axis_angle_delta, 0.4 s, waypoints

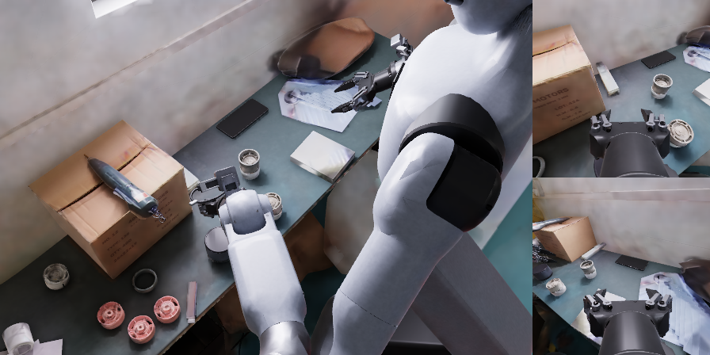R 297 -334 189, 79 20 -58, 24 -97 -1, 90. L 456 42 113, 53 -54 -65, -69 -72 3, 69. Camera 36 691 1018, 28 -62 -74, -91 -41 0

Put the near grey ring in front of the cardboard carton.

left position: -1.7 -14.5 2.2; rotation: 0.02 -0.10 -1.00 8.6; gripper: 7.0
